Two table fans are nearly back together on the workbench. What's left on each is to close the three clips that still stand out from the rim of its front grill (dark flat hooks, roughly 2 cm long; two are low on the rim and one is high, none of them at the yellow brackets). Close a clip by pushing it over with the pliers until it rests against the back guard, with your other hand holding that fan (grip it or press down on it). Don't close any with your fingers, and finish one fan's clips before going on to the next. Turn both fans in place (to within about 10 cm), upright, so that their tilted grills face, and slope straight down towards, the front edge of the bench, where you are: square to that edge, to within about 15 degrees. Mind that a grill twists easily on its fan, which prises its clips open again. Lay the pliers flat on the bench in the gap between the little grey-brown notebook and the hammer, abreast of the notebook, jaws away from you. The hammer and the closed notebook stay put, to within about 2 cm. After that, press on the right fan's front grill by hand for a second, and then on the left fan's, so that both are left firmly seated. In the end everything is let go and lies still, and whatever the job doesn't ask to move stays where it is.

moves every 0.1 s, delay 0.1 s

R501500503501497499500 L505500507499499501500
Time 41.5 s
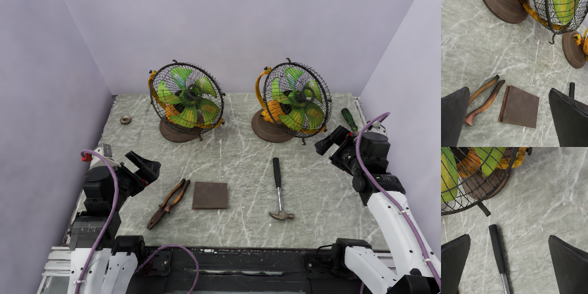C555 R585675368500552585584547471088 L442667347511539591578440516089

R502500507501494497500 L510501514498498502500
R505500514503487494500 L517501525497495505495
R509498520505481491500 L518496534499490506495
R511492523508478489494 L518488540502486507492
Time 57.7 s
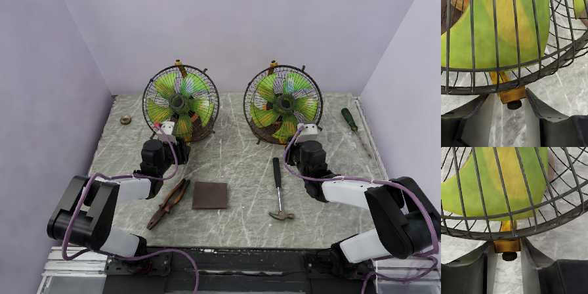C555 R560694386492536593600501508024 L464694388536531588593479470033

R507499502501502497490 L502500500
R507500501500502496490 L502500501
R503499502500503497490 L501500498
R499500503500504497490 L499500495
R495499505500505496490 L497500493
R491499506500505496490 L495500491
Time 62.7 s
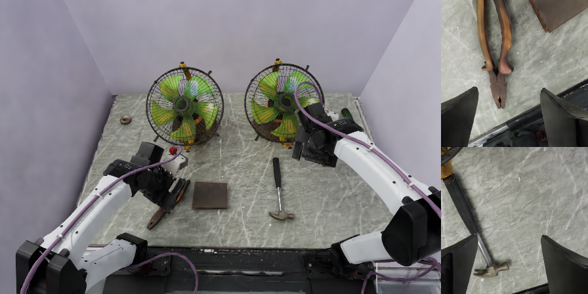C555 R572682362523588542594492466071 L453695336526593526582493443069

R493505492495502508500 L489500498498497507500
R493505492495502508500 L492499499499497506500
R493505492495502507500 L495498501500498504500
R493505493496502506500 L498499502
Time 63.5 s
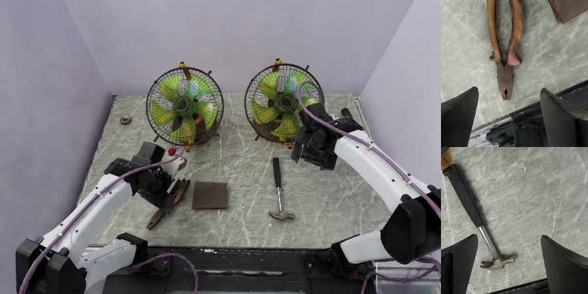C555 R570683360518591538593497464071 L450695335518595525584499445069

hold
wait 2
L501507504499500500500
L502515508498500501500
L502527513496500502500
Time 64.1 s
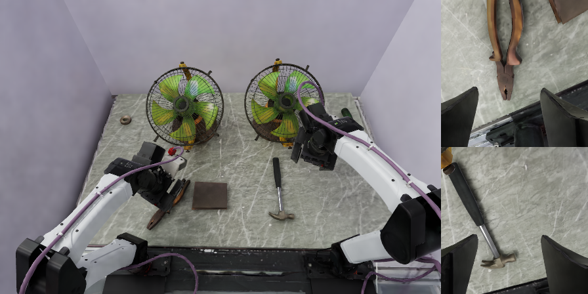C555 R570683360517591537593497464071 L450695336517595524584499445069

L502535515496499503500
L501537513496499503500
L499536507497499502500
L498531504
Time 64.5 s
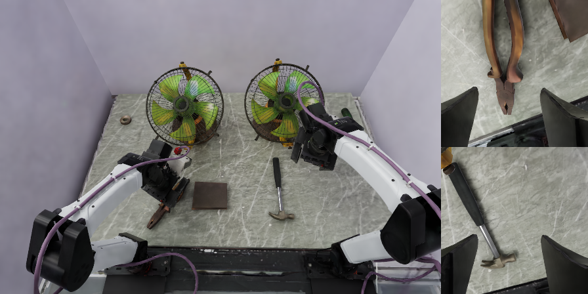C555 R570683360517591537593497464071 L452703340515597519584497445069

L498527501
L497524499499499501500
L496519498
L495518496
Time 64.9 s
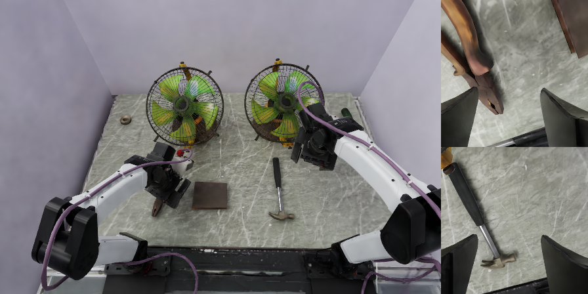C555 R570683360517591537593497464071 L452709342515597519584498446069

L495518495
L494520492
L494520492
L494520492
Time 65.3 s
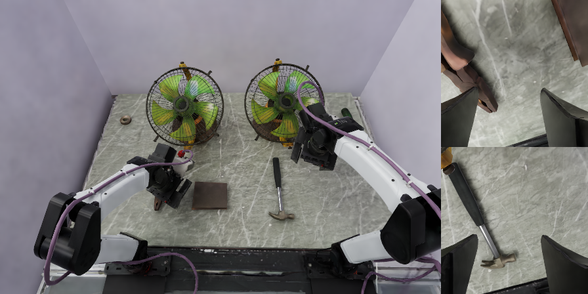C555 R570683360517591537593497464071 L452711343515597520584498446069

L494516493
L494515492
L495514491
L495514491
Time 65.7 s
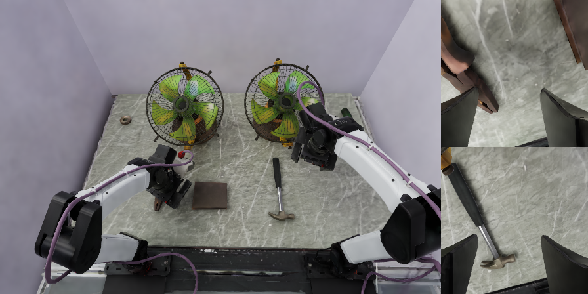C555 R570683360518591537593497464071 L452712343515597520584498446069

L495514491
L495514491
L495514491
L495514491
L496506493
L497498494499500501500
L497486498501499500500
L498474502503497499500
L496474507507493498500
L492479511512488496500
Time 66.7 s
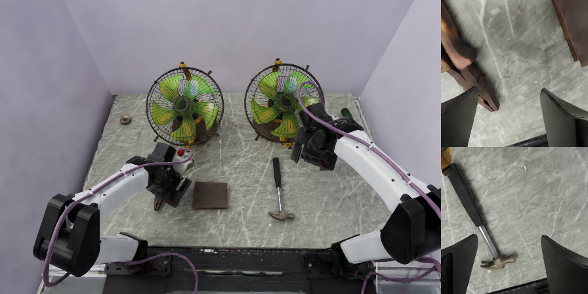C555 R570683360518591537593497464071 L453708344516596523584499446069

L488489512514485496500
L485495514516482495500
L485502514516482495500
L484505514516481495500
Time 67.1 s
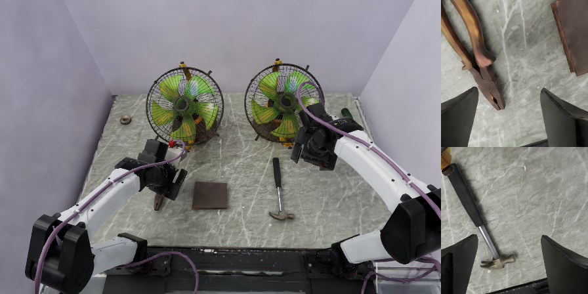C555 R570683360518591537593497464071 L451702349518591538590500457069

L485503517517481495500
L487501518518482495500
L489500515515485496500
L489501514513487497500
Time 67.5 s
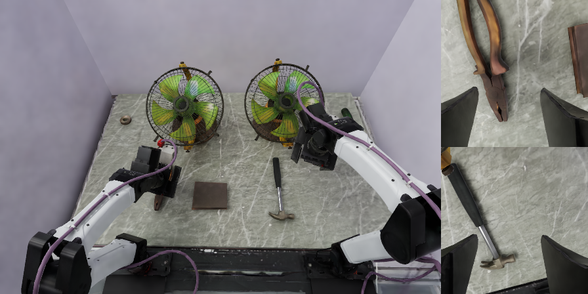C555 R570683360518591537593497464071 L449702352516583553596500471069

L489501513512488498500
L488503511511488498500
L489503509510489498500
L489502509510490498500
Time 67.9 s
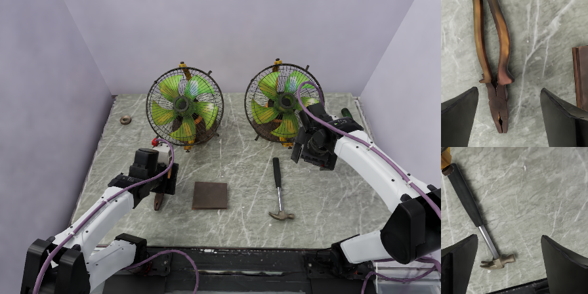C555 R570683360518591537593497464071 L448702355513577562598500480069

L489502509510490498500
L490503506508492499500
L491503504506494499500
L492503502504495500500
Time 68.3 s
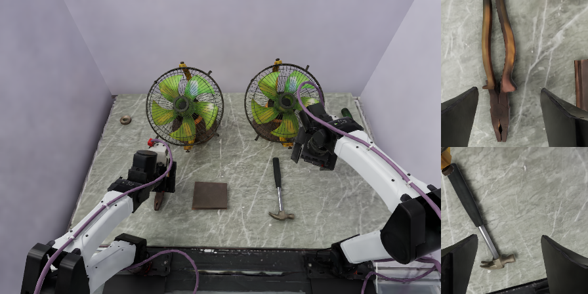C555 R570683360518591537593497464071 L447701358511573568599498485069

L492505501503496500500
L493506499502496501500
L493506499502497501500
L494505499
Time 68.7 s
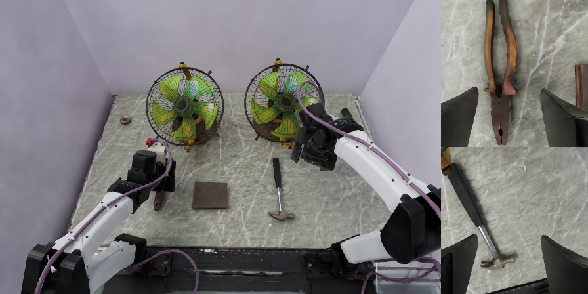C555 R570683360518591537593497464071 L446701358510571569599498487069

L496502500
L498500501
hold
hold
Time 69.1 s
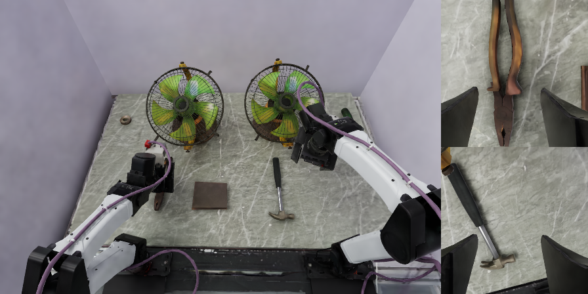C555 R570683360518591537593497464071 L445702358508570571599499489069

hold
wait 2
L498508503
L495516508
L495523510
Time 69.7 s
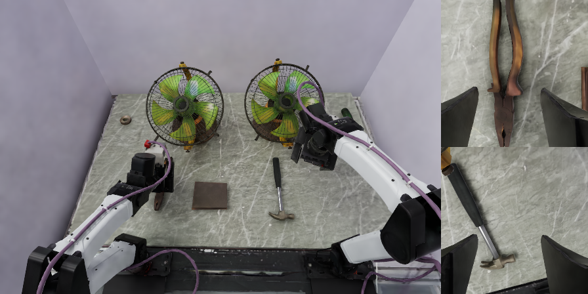C555 R570683360518591537593497464071 L444703358508570571600499490069

L497524510
L501517511501503500500
L502510512503504499500
L503506512503504499500
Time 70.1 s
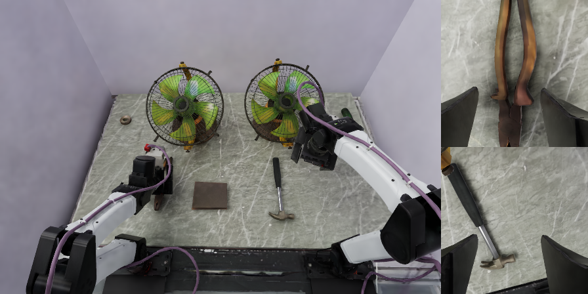C555 R570683360518591537593497464071 L442711360505572569600499493069

L503506508502504500500
L504507506501504500500
L504509505501504500500
L504510504500504500500
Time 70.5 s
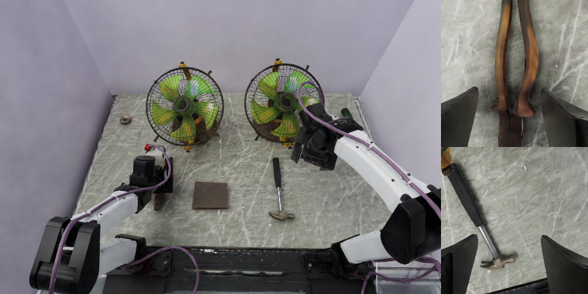C555 R570683360518591537593497464071 L442713362506571570600499493069

L504510503500504500500
L503506503501503500500
L503503503501503500500
L503502502500503500500
